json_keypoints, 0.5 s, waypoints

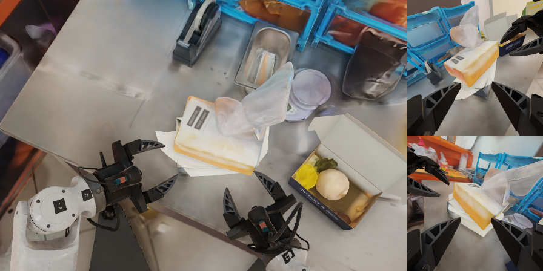R 330 -92 111, 80 50 -35, 59 -77 24, 65. L 355 76 116, 58 -68 -45, -81 -51 -28, 74. Camera 110 -39 1028, 33 5 -94, 14 -99 0
{"right": {"points": [234.0, -151.5, 152.9, 304.7, -59.1, 101.2, 354.6, -125.0, 121.8]}, "left": {"points": [285.1, 157.3, 170.1, 316.4, 51.9, 102.8, 393.1, 100.2, 129.1]}}

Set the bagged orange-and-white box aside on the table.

{"right": {"points": [291.2, -146.7, 146.8, 362.3, -54.7, 95.4, 411.5, -119.7, 115.6]}, "left": {"points": [344.8, 133.1, 165.1, 376.5, 28.1, 97.8, 452.3, 75.5, 123.8]}}
